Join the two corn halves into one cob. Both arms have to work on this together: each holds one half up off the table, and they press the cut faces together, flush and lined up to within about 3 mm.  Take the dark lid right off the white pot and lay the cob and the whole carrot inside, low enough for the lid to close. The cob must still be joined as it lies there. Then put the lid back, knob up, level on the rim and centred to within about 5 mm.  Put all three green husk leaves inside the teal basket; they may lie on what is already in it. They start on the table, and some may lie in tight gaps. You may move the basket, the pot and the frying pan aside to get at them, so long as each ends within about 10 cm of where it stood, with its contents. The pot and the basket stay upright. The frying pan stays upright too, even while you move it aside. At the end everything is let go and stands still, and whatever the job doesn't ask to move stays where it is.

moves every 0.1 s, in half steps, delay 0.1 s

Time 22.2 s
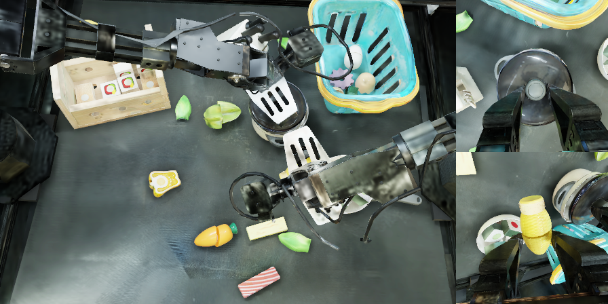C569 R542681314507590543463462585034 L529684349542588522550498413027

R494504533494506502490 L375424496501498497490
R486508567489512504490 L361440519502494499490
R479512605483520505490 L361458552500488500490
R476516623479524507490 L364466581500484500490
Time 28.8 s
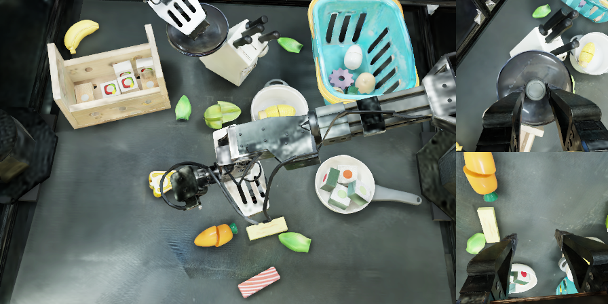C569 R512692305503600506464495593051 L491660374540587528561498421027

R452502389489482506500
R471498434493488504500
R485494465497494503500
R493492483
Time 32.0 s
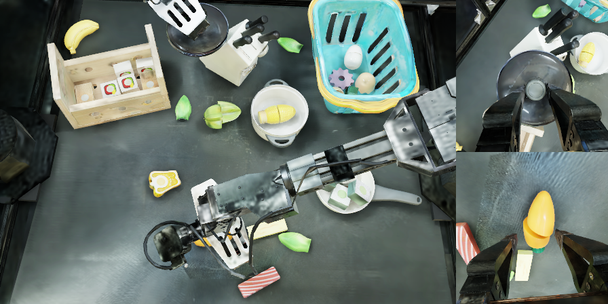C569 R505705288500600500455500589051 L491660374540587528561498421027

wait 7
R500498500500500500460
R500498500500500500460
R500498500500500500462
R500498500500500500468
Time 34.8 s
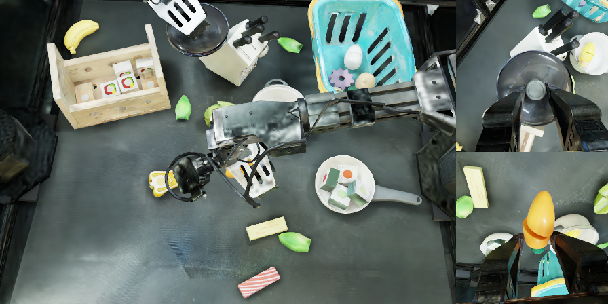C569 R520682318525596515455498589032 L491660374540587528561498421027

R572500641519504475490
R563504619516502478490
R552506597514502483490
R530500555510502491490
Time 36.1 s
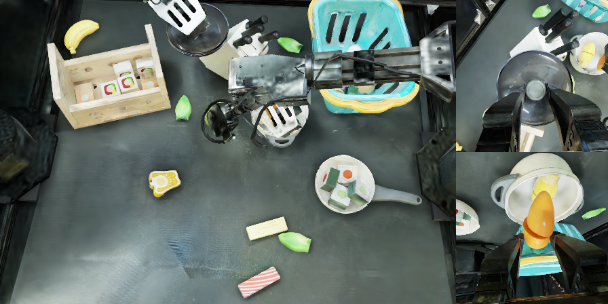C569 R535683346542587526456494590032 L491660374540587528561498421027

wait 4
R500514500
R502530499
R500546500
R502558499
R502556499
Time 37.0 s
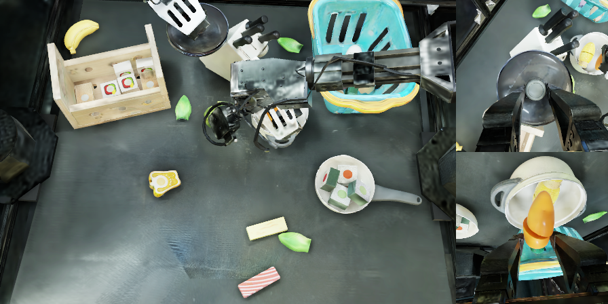C569 R535686346541588526455494589032 L491660374540587528561498421027

R502550499
R502534499
R502522499
R502516499
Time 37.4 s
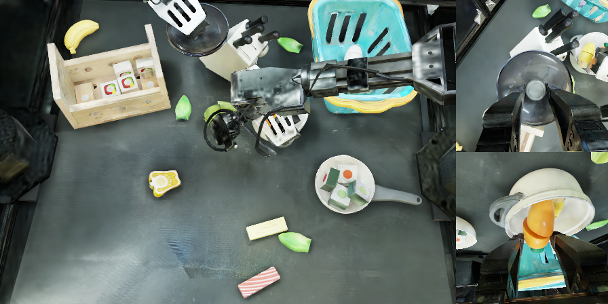C569 R535692346540588526455494589032 L491660374540587528561498421027

R502514499
R501514497
R502510499
R500506500
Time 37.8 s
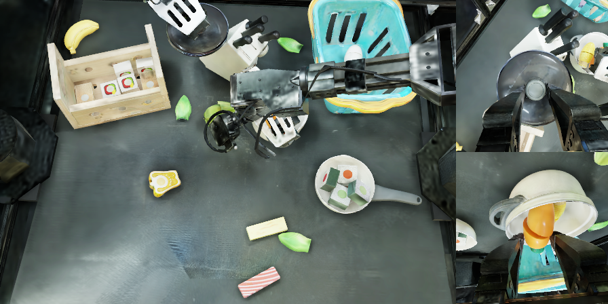C569 R535693346541587526456494589032 L491660374540587528561498421027

hold
hold
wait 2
R500500500500500500514
R500500500500500500507
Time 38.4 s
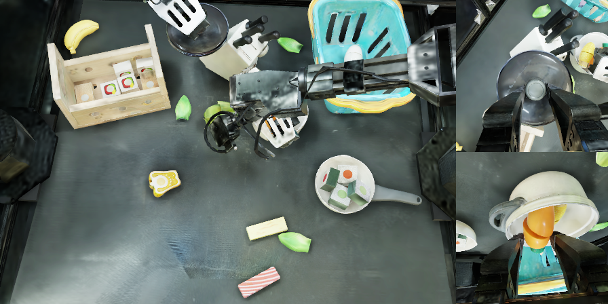C569 R535694346542587526456495590033 L491660374540587528561498421027

R500500500500500500505
hold
hold
hold
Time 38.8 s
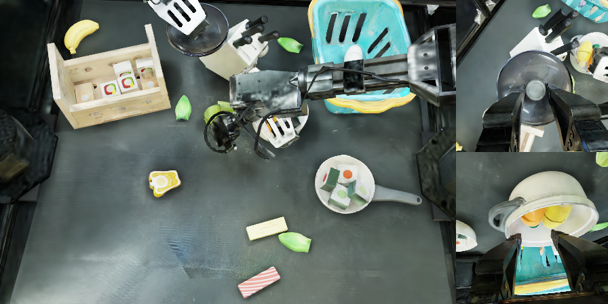C569 R535694346542587526456495590039 L491660374540587528561498421027

hold
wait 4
R498476501
R498450501
R498448454499514515515 L516484470
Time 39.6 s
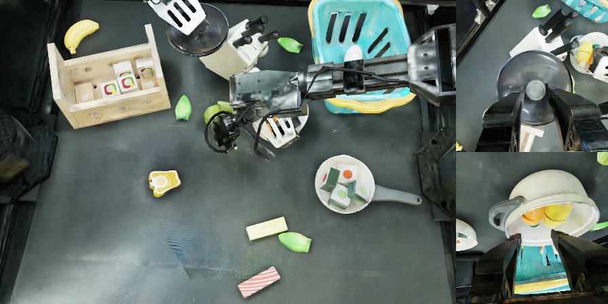C569 R536693346543587526456495590039 L491660374540587528561498421027

R496452409499528530515 L530470442500504500490
R499478366498538540509 L551466404500512500490
R504500346494542542500 L562472386500516500490
R504514341492544542500 L557522394500514500490
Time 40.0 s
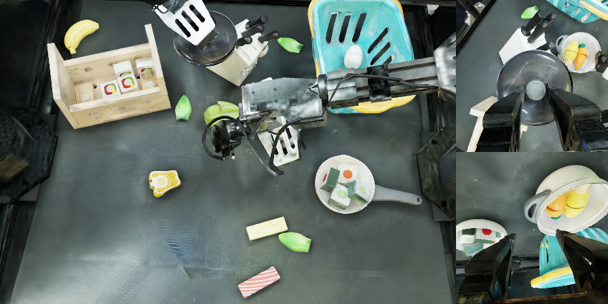C569 R536688330533592519476488596054 L496656364541587527559497419027

R507516343490546541500 L549566409502514499490
R507518345487546540500 L538602427503512501490
R505518345485548538500 L529622438501512504490
R502514367485540532500 L520610452501512502490
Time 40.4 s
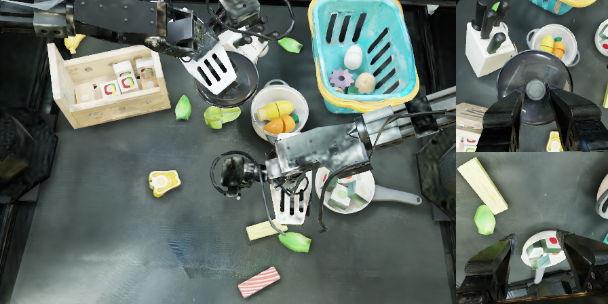C569 R538693302514599509510490599054 L505666349543587524553497415027

R502510392488530527500 L513590460501510502490
R498502442493516517500 L505554475501506502490
R497496476497506509500 L498528488
R497494497 L494512494
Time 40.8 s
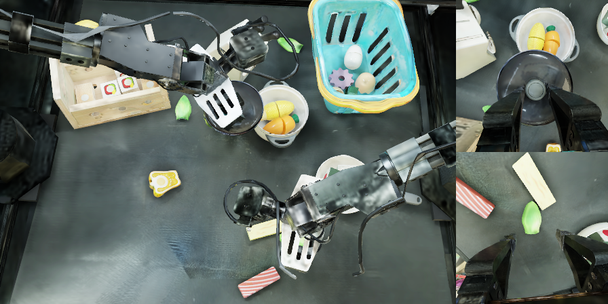C569 R539696285502600502527497596054 L508679344544587523550497413027

R496492499 L492510496
R496492501 L492510496
R496492501 L494506495
R496494501 L496506495
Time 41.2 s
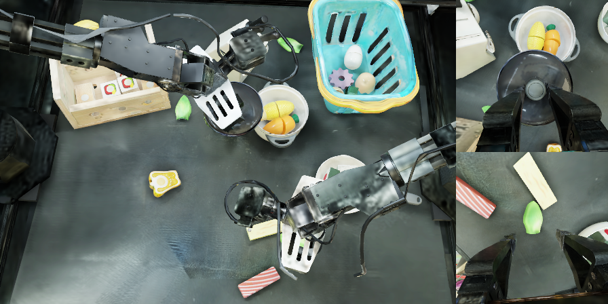C569 R538695285501600502528498596054 L508680344544587523549497413027

R496496501 L497502497
hold
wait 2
L527506504
L554508512
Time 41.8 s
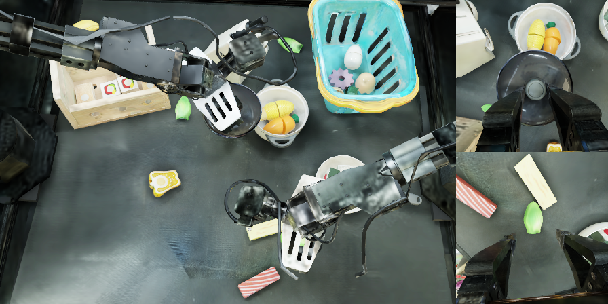C569 R538695285500600502527498596054 L508681344543587522549498413027

L584508520
L598506525
L596508532
L591508534
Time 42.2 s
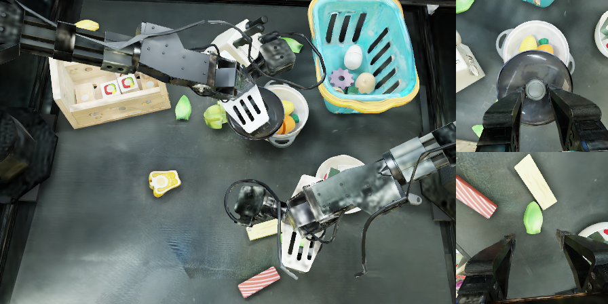C569 R538695285500600502527498596054 L521684345543588522548498412027

L565504528
L545502522
L524494516
L513488515
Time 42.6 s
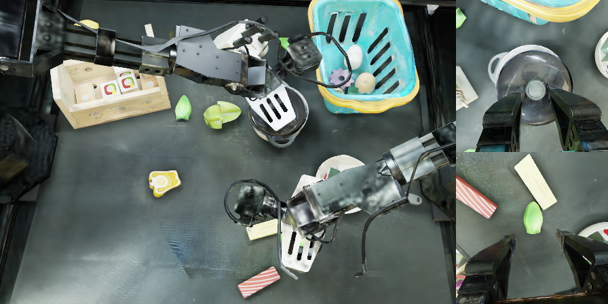C569 R538695285500600502527498596054 L530688347542588522548498413027

L509484514
L507484515
L507486515
L507486515
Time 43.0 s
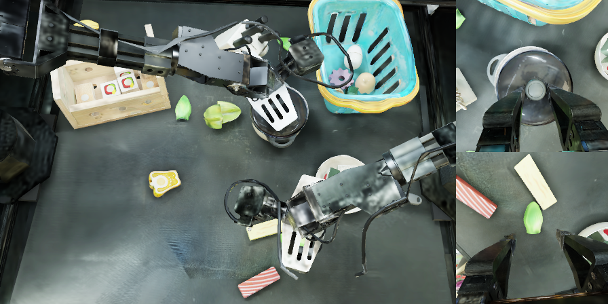C569 R538695285500600502527498596054 L531688347543588522548498413027

L506488511
L504490507
L503494501
L502494499
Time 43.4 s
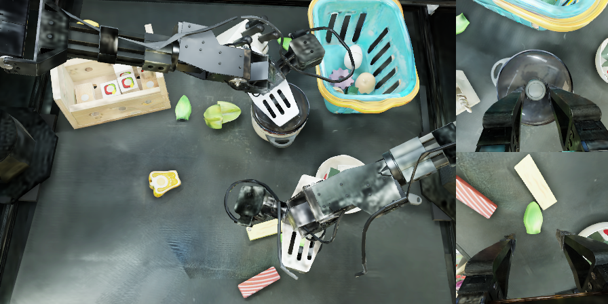C569 R538695285500600502527498596054 L532687349543587522549498413027

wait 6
R501516502 L499504503
R503532501499502498500 L499508503
R504552501 L497512503
R504566501499504498500 L495516504
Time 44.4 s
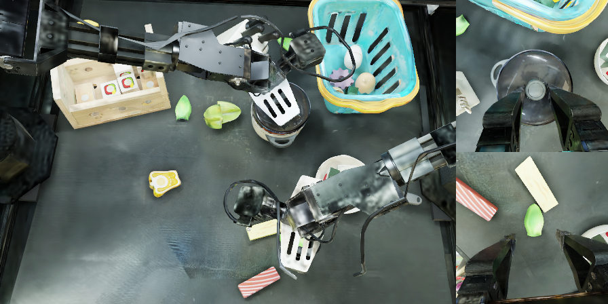C569 R538697285499600502528499596054 L532686349544587522549497413027

R503562501 L494520502
R500552500 L492524502
R504532501 L492524502
R504520501 L492528502
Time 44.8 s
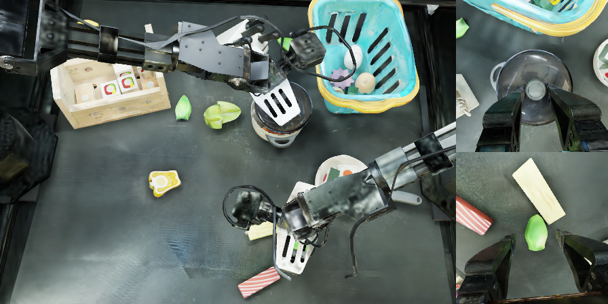C569 R537705285499600501529499596054 L533686349546586522548497413027

R506512500 L492526502
R508510499 L490524503
R506510500 L490524501
R506510500 L490524503
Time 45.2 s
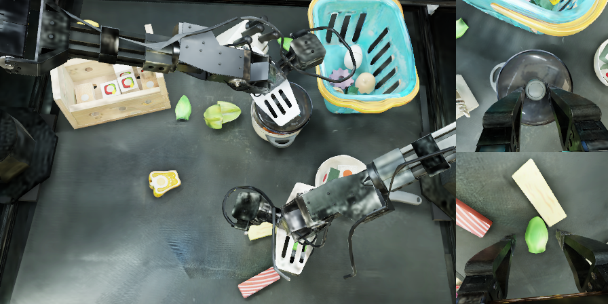C569 R537706285499600501529499596054 L533687349546586522548497412027

R506508500 L490524503
R504504501 L492518502
L496508501
L497504499
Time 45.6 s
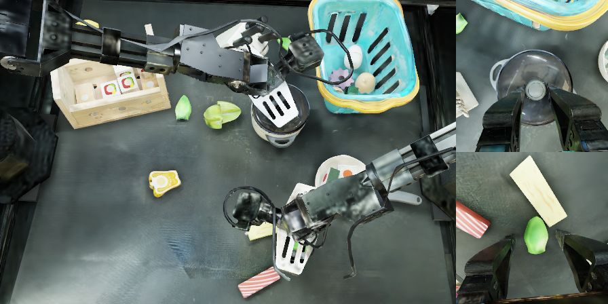C569 R537707285500600501529499596054 L532689349544587522549498413027

hold
hold
hold
hold
R502502499500500500460 L499500498500500500520
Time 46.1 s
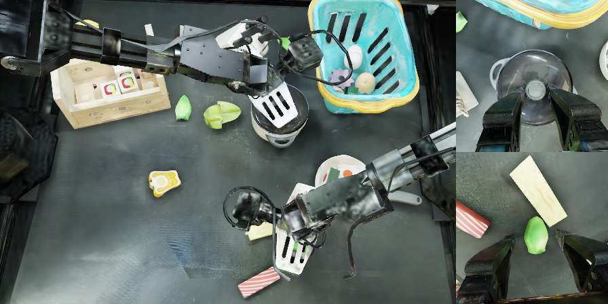C569 R537707285500600501529499596054 L532690349544587522549498413027

R502502499500500500460 L502500499500500500520
R503502501501500497460 L500500500500500500516
R501502502501500497468
R500500500502500499468
